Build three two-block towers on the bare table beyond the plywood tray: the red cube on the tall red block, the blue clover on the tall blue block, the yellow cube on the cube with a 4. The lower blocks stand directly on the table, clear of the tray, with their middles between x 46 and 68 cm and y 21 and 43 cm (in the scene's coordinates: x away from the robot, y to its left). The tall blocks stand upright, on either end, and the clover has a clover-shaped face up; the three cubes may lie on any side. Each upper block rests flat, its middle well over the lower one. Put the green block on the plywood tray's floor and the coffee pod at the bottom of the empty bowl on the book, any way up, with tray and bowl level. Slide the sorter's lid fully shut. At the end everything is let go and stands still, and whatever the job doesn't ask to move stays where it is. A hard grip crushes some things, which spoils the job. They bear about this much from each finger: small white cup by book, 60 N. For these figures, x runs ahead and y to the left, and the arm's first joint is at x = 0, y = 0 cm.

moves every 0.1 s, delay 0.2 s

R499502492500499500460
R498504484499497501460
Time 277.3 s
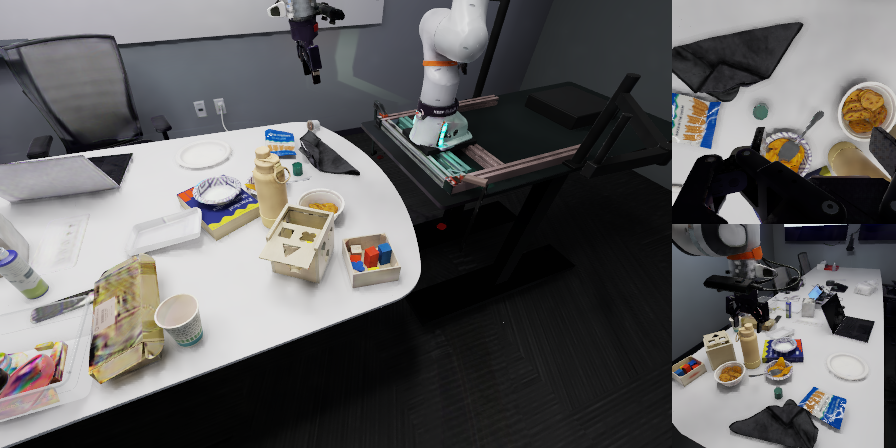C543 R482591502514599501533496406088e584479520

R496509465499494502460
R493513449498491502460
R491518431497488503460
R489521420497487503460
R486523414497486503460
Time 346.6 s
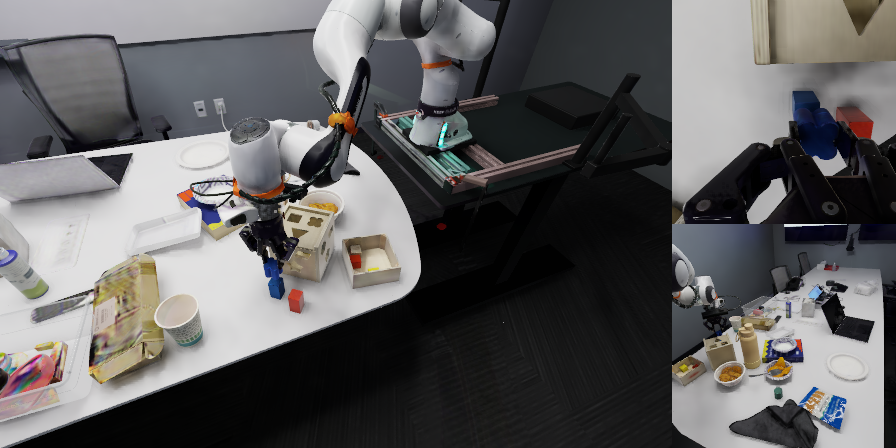C543 R460653377500600501595501467037e528537462

R499509499
R498510498
R497512497
R497511496
R497513496
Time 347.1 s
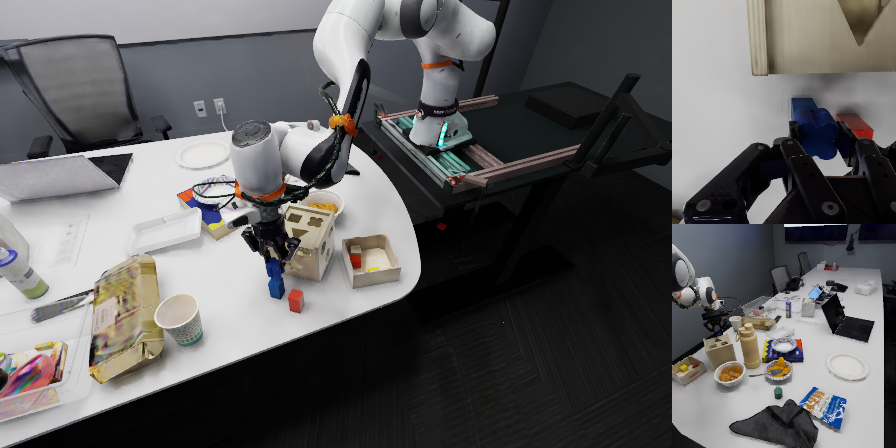C543 R461654378500600502595500467037e528537462

R496515495498500500490
R496514494
R495514493
R494513492
R494511492
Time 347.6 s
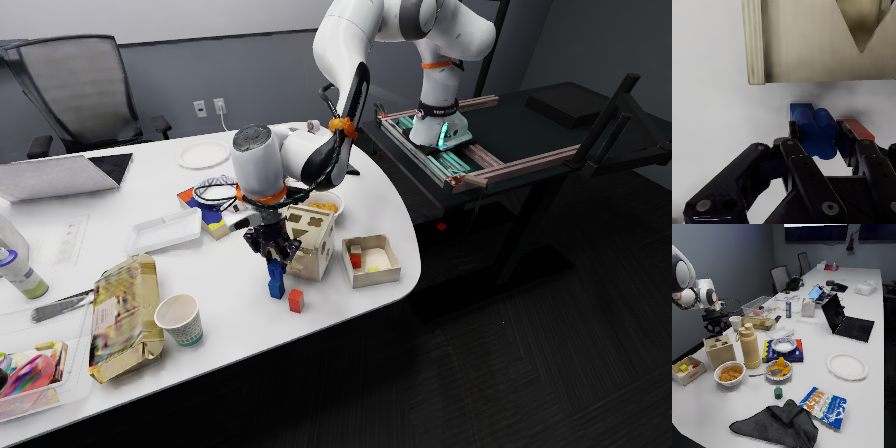C543 R462656379501600503594500467037e528538462

R493509491
R493508491
R493508491
R493507491
R494507492
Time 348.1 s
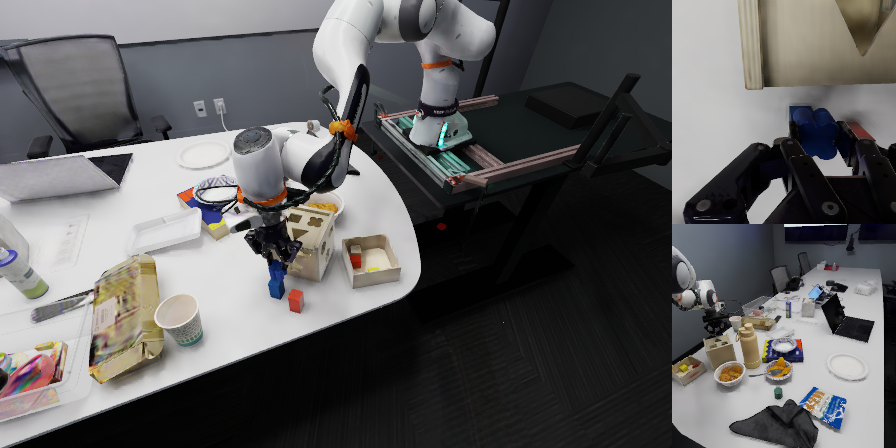C543 R462658379501600503594500467037e528539462

R495505494
R496503495
R498501497
R500499498
hold
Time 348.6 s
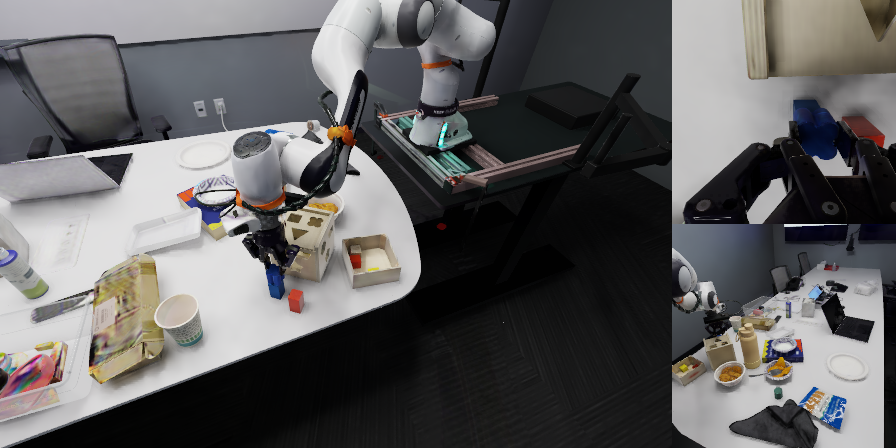C543 R460660377500600501594500467037e527541462

R502499500
R502499501
R502499501
R502499501
R502499502
R501499502
R501499502
R501499502
R501499502
R501499502
R501499502
R501499502
R501499502
R501499502
R501499502501500500522
R501499502501500500522
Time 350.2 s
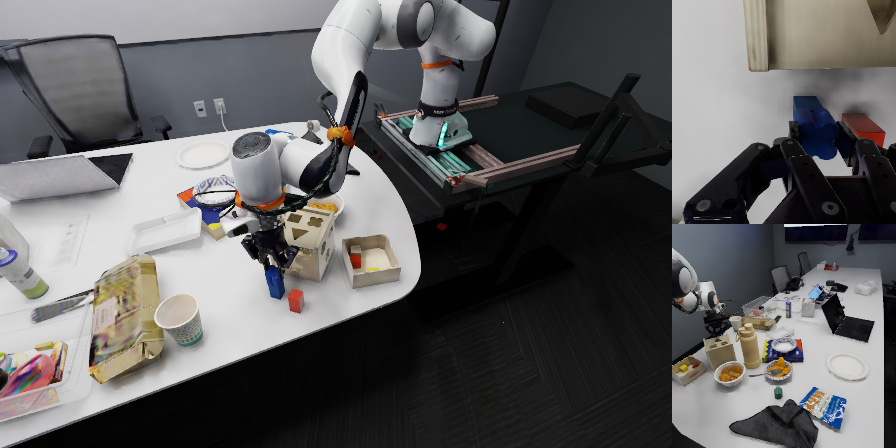C543 R460660377500600500595500468037e527542461

R501499502501500500522
R501499501501500500515
R500499501501500500506
hold
hold
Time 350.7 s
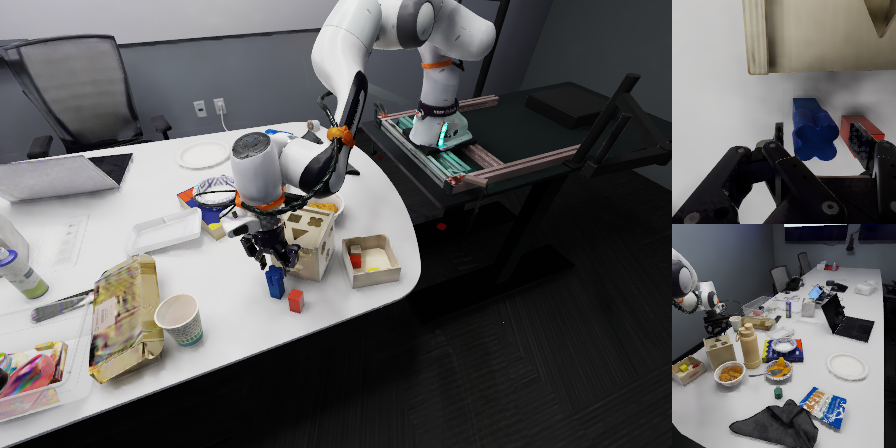C543 R460660377501600501595500467059e527542462

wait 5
R499492499
R499484499499499501500
R502473500499498502482
R506464503500497502482
R520456511501493503484
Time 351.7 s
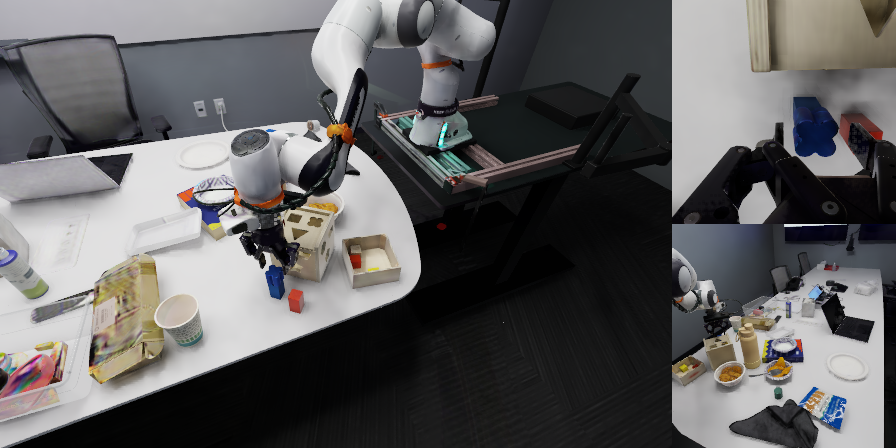C543 R460657377500600501595500468057e528540462

R534449519502489503494
R552450530503486504500
R565451538504483505500
R576464545503482506500
R584476550503481506500
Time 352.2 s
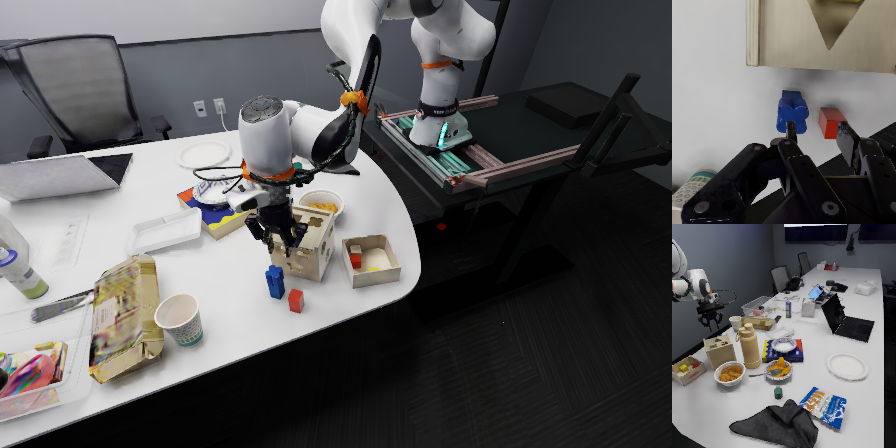C543 R467641378497600502597503477040e533525465

R587489553502481506500
R588497554502481506500
R581510551501482505500
R575520546501484505500
R560536537500485505500
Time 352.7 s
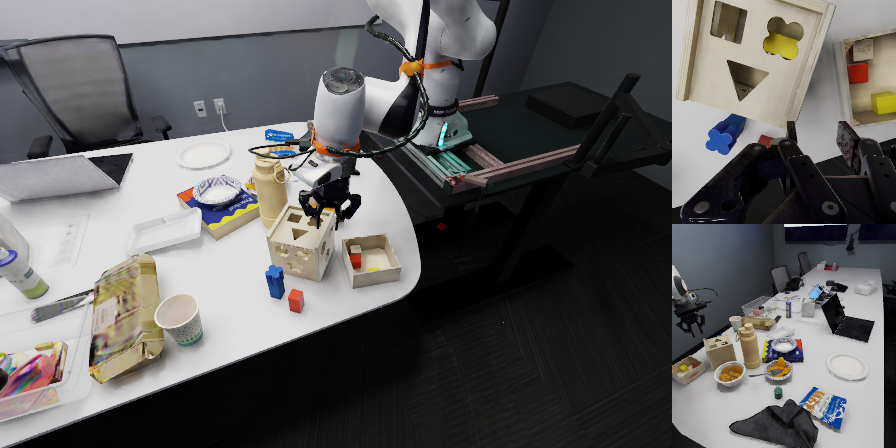C543 R495635392491599507600509500040e546503473

R547547528500486505500
R531551520499488504500
R520550513499490503500
R506544507498493502500
R495538504497496501500
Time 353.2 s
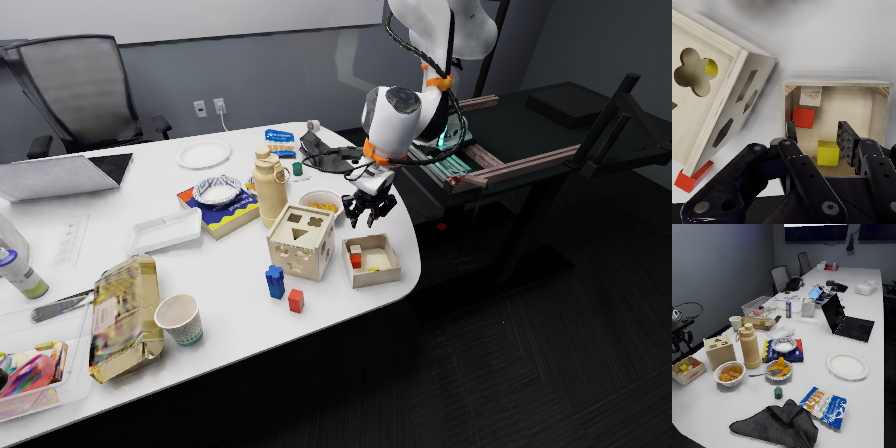C543 R515648404483598509597515520040e553499474

R490528501497498500500
R488520498496499500500
R492513494496500500500
R496509491496499500500
R500507490497499499500
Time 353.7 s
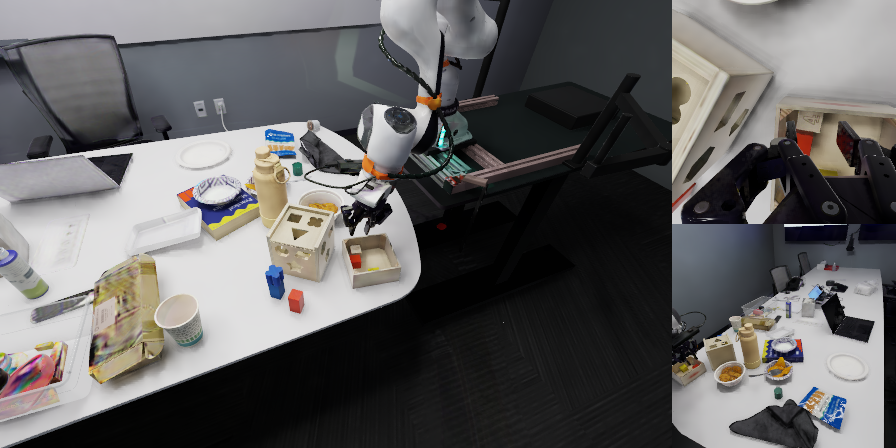C543 R513658409482598509596516524040e550504469

R501506490497499499500
R502506491497499499500
R502506492497499499500
R502506493
R501505495
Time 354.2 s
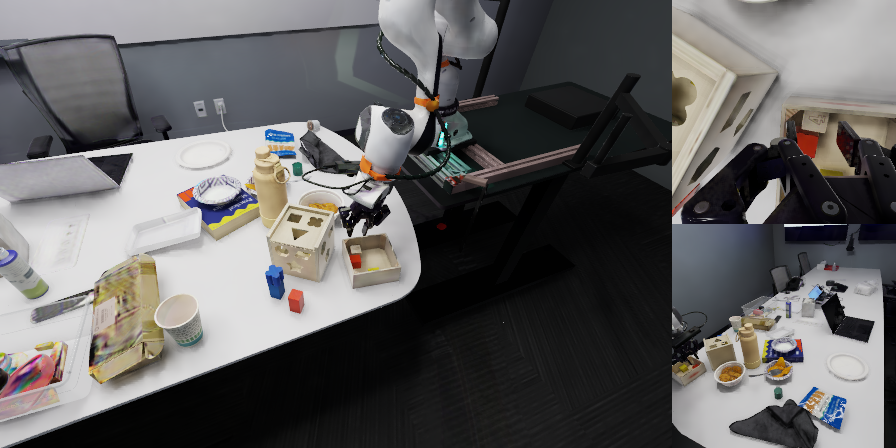C543 R512659408481598508596516524040e550505469

R500503497
hold
hold
hold
hold
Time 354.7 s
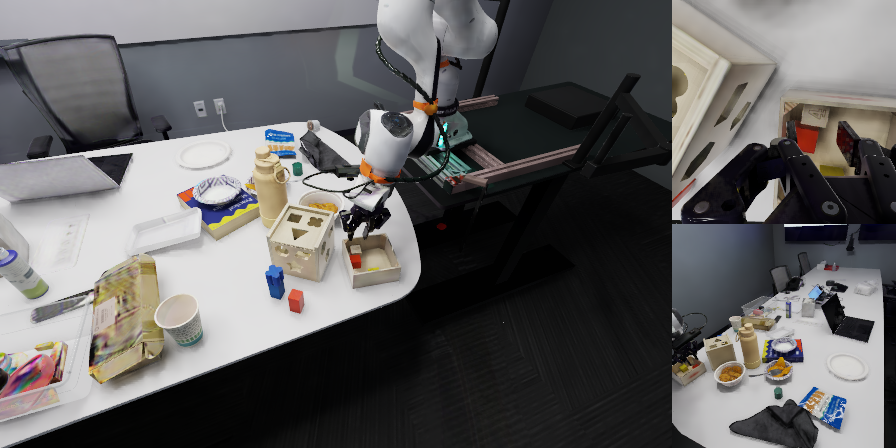C543 R513661406482598506596516525040e549506468

hold
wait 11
R501502500500503500500
R501505500500505499500
R501506499500505499500
R501509499500505498500
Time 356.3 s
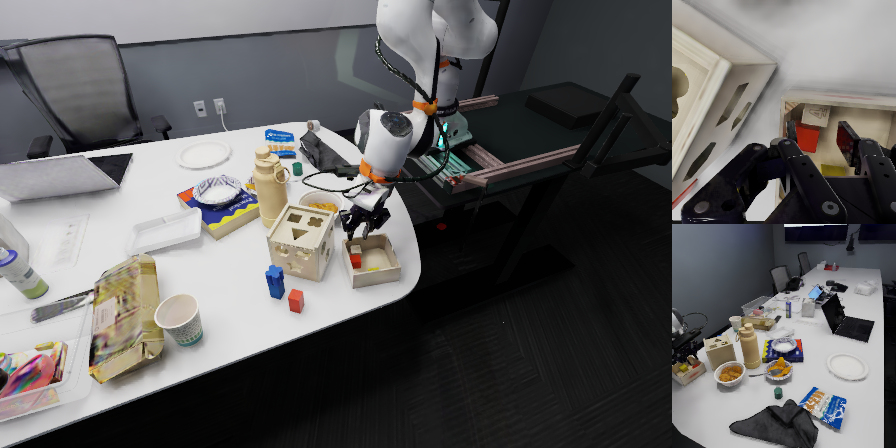C543 R513661406482598506596516523040e549506468

R502512498501505498500
R502513498501505497500
R501514497501504497500
R500515496501503498500
R499515496
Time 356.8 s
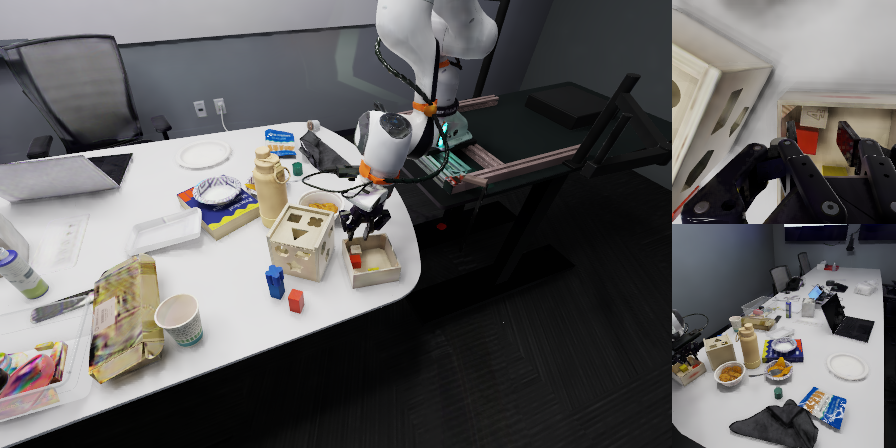C543 R513662407483598506597515519040e548507468

R500516496
R500516496501501498500
R499515496
R499515496
R499516496501501498500
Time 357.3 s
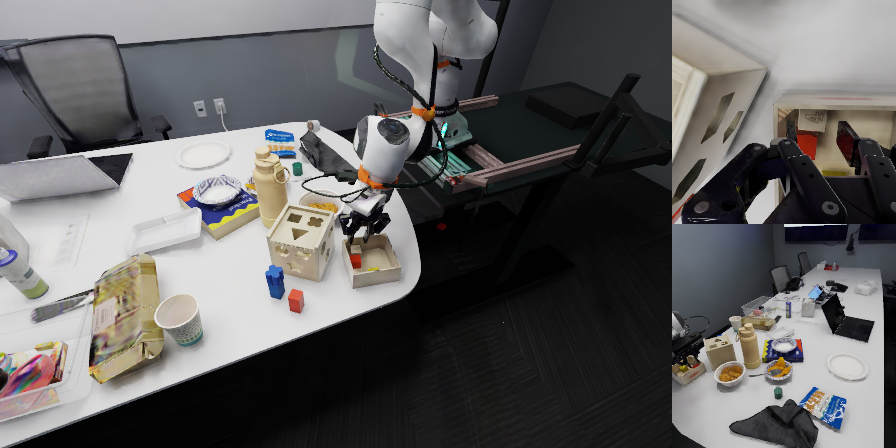C543 R513665407485599507597514517040e547509466

R499515496
R499516496
R499516496
R499515496501501498500
R499516496
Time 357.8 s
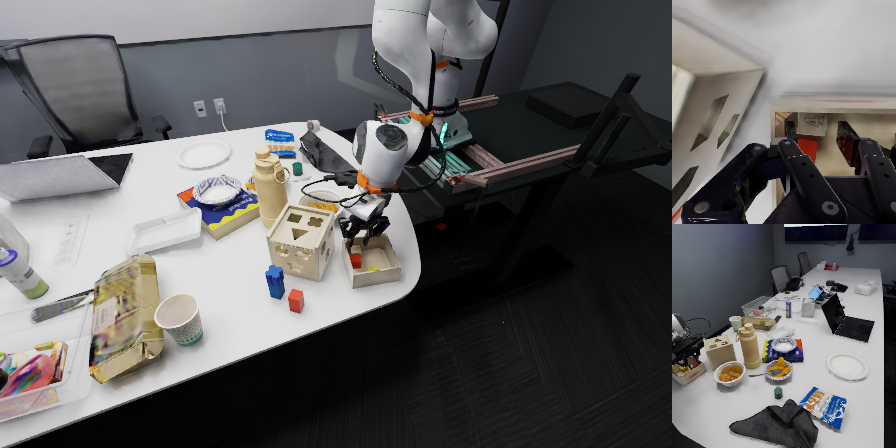C543 R513668407485599508598513517040e546511465

R498516496
R499515496
R499516496501501498500
R499517496
R498516496
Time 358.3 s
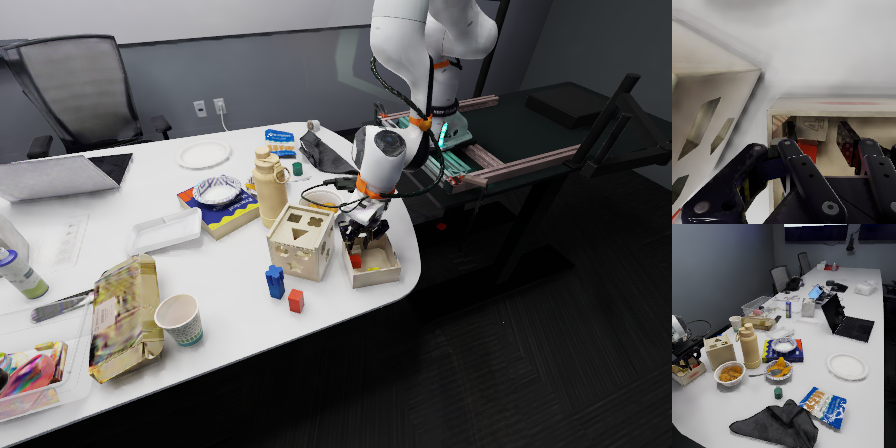C543 R513671407486599509598512517040e545513464

R498515496
R498514496501500499500
R498512496
R499510497
R499509497
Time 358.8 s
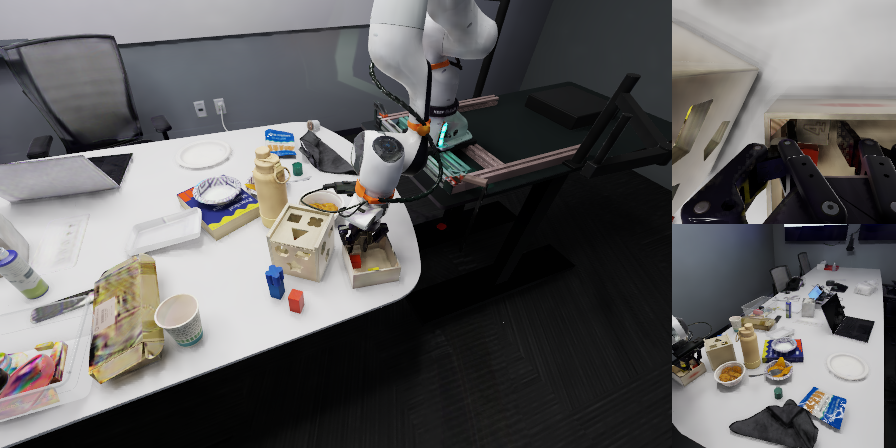C543 R513673407487599510598511517040e544515462

R499508497
R499507497
R499507497
R499506497
R499505498
R499503499
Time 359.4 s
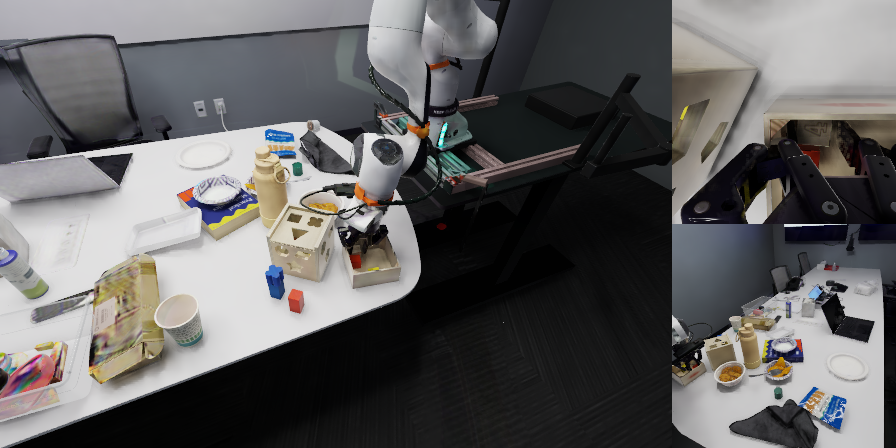C543 R513675406487599510598511516040e544517462

hold
hold
hold
hold
hold
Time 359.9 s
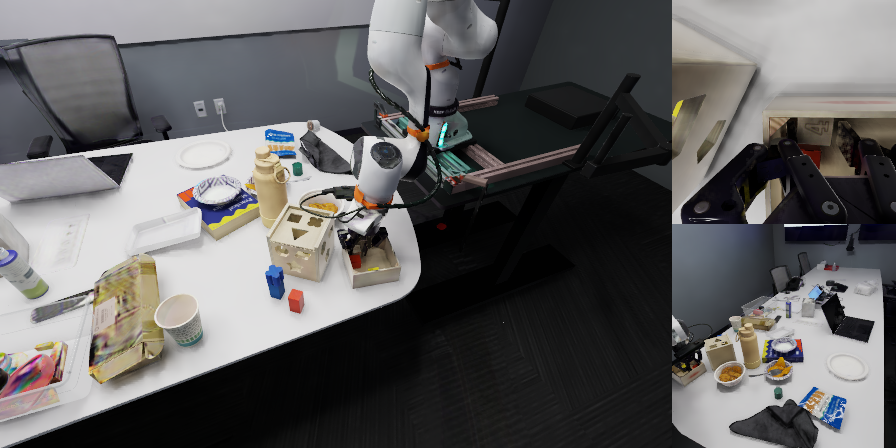C543 R513676406488599510598511517040e544518461

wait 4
R500499501500501500460
R500499501500501500460
R500499501500501500463
R501499500500500500470
R501499500500500500470
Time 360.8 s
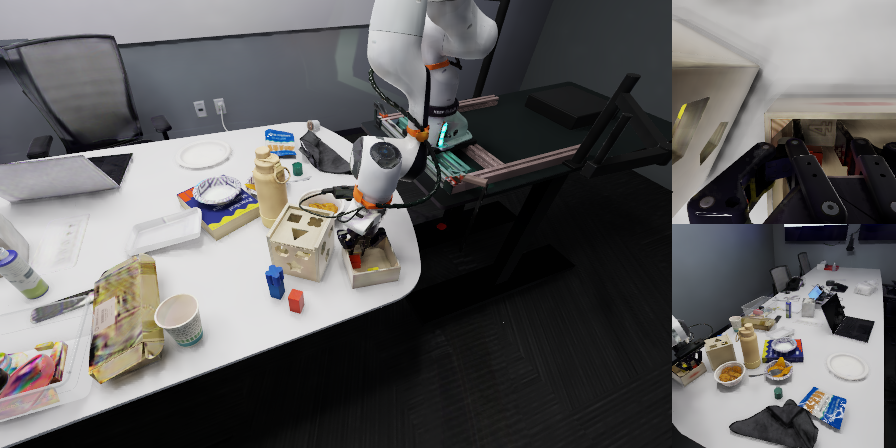C543 R513676406487599510598511517030e544518461

R501499500500500500470
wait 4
R507493502
R512487504
R512474504499500501490
R510463505498500501490
R507454505497500502490
R506450506496501503490
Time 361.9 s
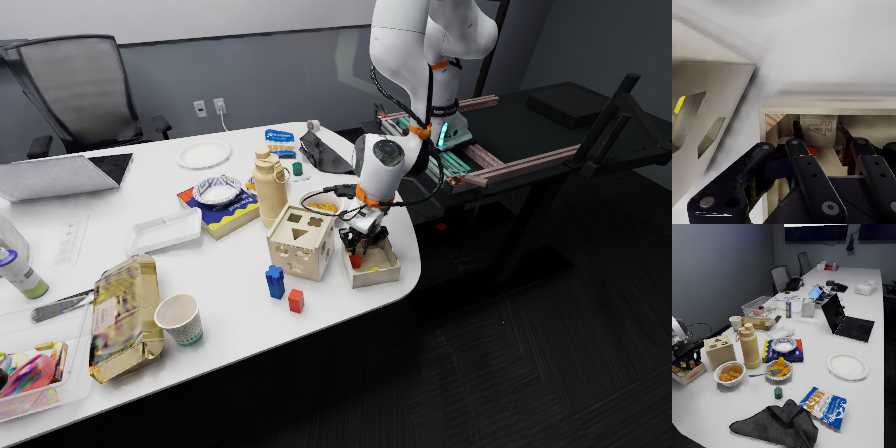C543 R514674405487599510598511518030e545516462

R502449499498505502490
R500451491499509501490
R491455470501517499490
R482459452501523498490
R471473435502526498490
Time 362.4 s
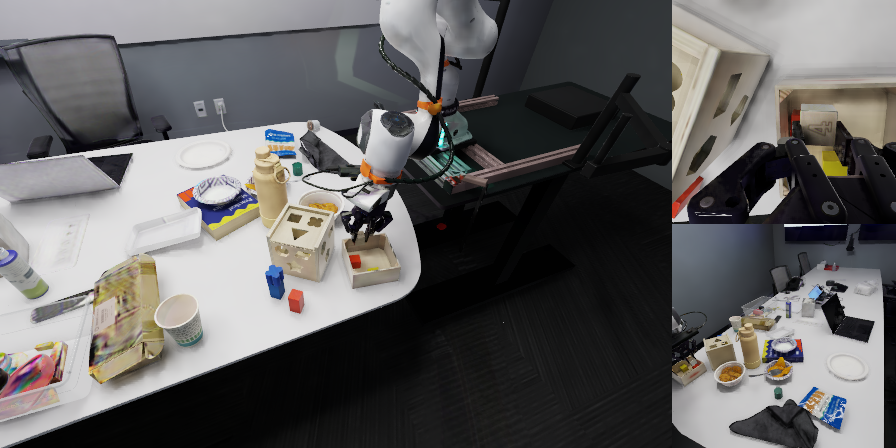C543 R514657402485599507598514513030e550506467

R464487425502528497490
R465513430502525497490
R468535437502521497490
R475555455502514498490
R480565469502509498490
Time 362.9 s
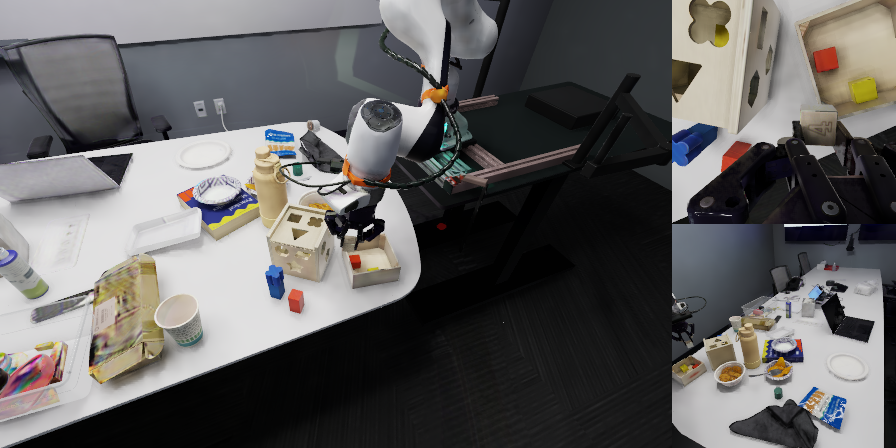C543 R504645382489599511598512484030e549510464

R484564482502505499490
R487558490502503500490
R489543492
R490531492
R491519491
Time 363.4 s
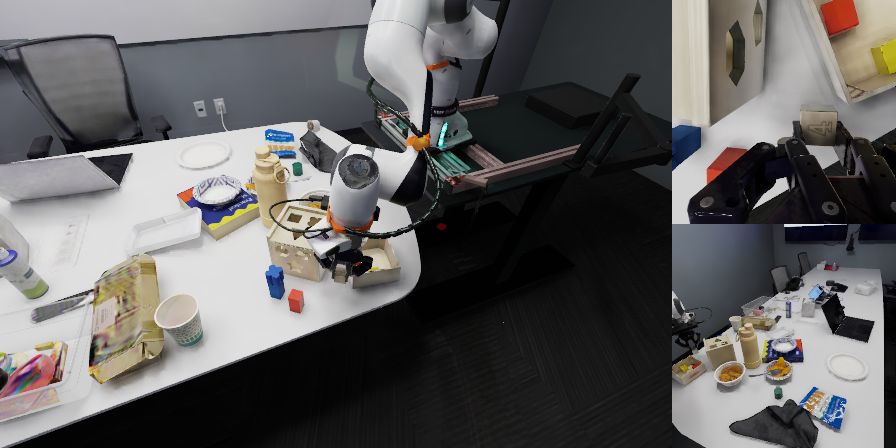C543 R500665375494599514597510476030e543529454

R491511491498502502490
R492507493498502502490
R492505494499502502490
R493505495
R493506495
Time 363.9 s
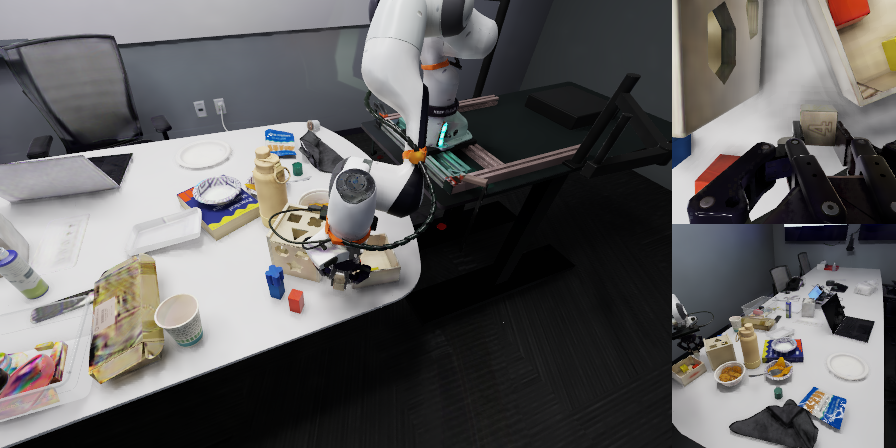C543 R500670374494599515597510476030e542534452

R494506496
R496505497
R497503498
R498501499
hold
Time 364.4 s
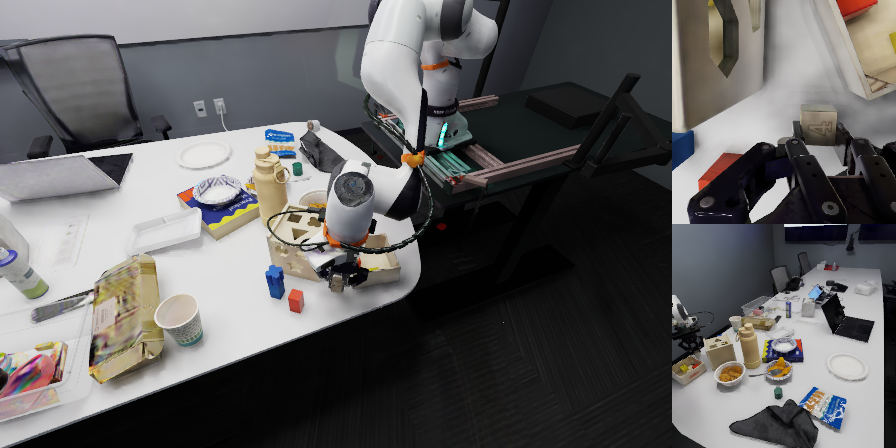C543 R498671373493599514596511474030e542536452

hold
hold
hold
hold
hold
hold
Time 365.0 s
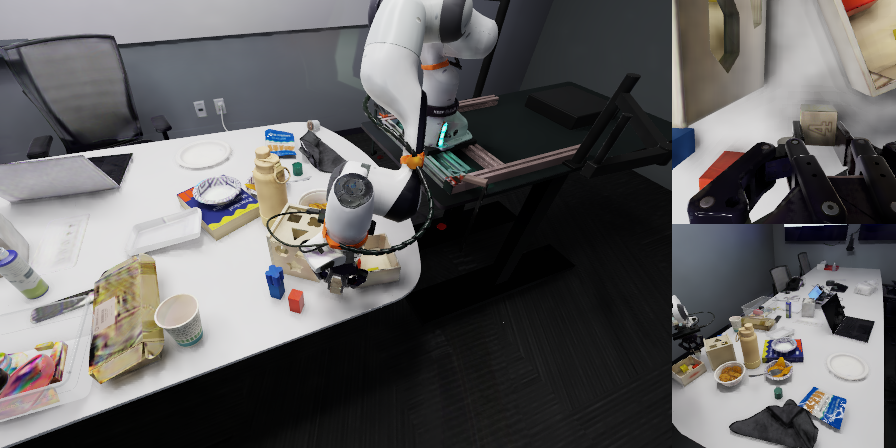C543 R498671373492599514596511474030e542536452

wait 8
R502502501499500497490
R502505501498500494490
R502506501498500493490
R503509501498499492490
R505511500498499491490
R506511498498499492490
R506512496498499493490
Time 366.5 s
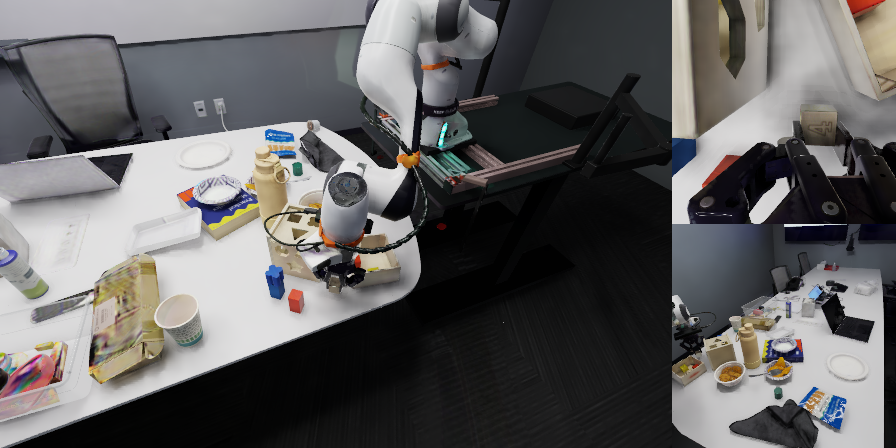C543 R497672374495599514596509474030e540537452

R505513495499499495490
R504511494499499495490
R503511493499499496490
R502511492498499496490
R502509492498499496490
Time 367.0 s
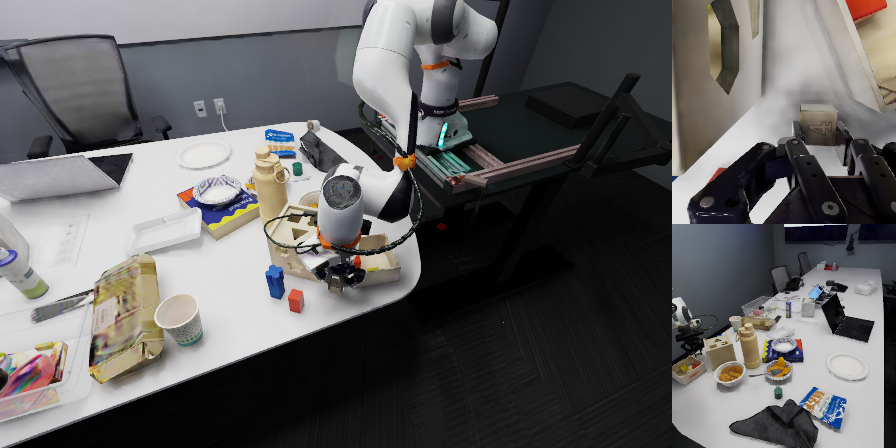C543 R498675375498599514596505474030e539538453

R501507492498499496490
R501506492498499496490
R501505492498499496490
R501504492498499496490
R502504492498499496490
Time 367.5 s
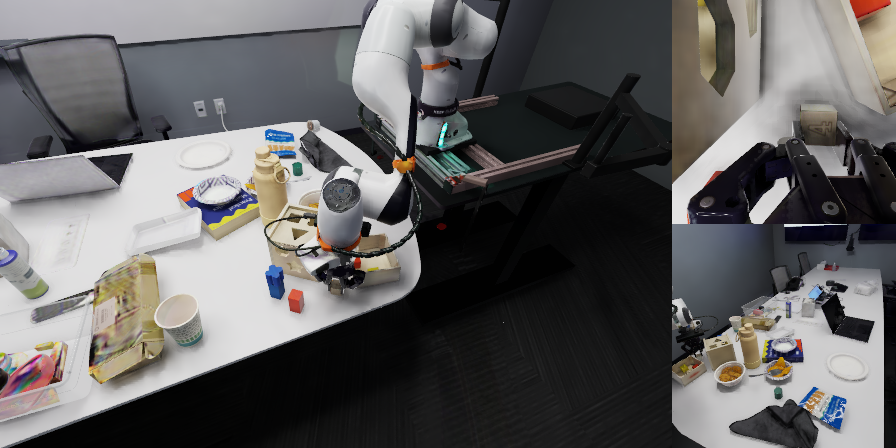C543 R498676375498599514596505474030e539539453

R501504494499500497490
R500503496
R501502498
hold
R502501502
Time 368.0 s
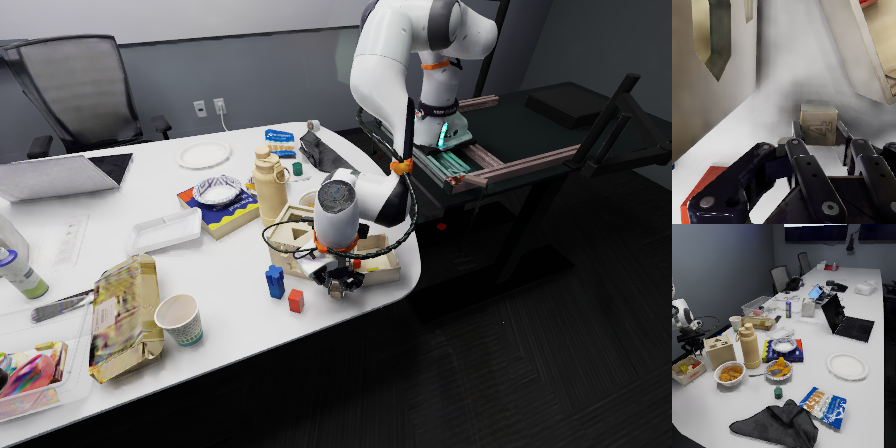C543 R498677373501599511597502474030e538541453

R502501503
R502501503
R502501503
R502501503501500500520
R502501503501500500520
